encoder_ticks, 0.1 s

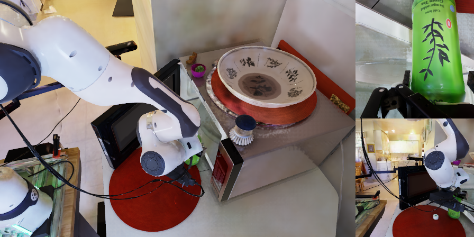R joints 3 24 -1 -127 108 146 -144, 607 99 126, 52 56 -64, -72 69 0, 81. Camera 414 -394 851, 17 64 -74, 97 -26 0
2085,2323,2035,601,3280,3704,408,81

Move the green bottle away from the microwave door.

2089,2329,2029,606,3281,3703,406,82
